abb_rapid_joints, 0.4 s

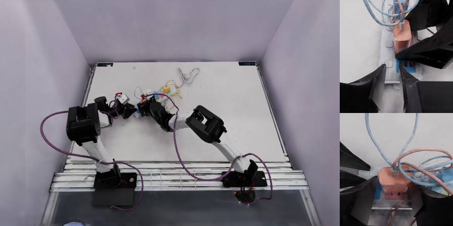R joints 54 142 87 44 15 4, 415 195 51, 77 62 -18, 62 -78 -1, 54. L joints 12 108 38 37 59 30, 394 248 49, 60 -75 -27, -79 -62 -2, 24. Camera -182 25 946, 51 2 -86, -1 -100 -2
T_ROB_R: MoveAbsJ [54.0,141.7,87.5,43.6,15.3,3.7], vmax, fine, tool0;
T_ROB_R: g_MoveTo 54.3;
T_ROB_L: MoveAbsJ [12.4,107.9,37.8,37.3,59.3,30.2], vmax, fine, tool0;
T_ROB_L: g_MoveTo 23.6;

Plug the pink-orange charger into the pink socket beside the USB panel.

T_ROB_R: MoveAbsJ [56.0,123.9,72.3,32.8,17.6,6.0], vmax, fine, tool0;
T_ROB_R: g_MoveTo 55.2;
T_ROB_L: MoveAbsJ [15.1,102.9,37.9,22.8,59.8,35.0], vmax, fine, tool0;
T_ROB_L: g_MoveTo 25.0;
